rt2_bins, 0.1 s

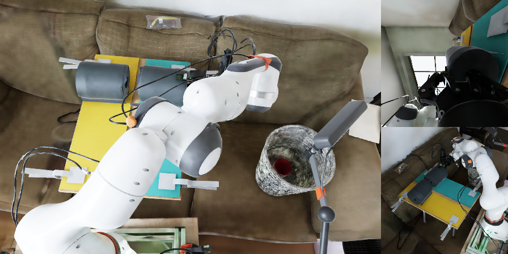R 554 -214 631, 11 99 1, -1 1 -100, 46. Camera 3 -204 1413, 43 -6 -90, -1 -100 6

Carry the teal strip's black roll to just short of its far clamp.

0 129 128 128 128 127 127 40
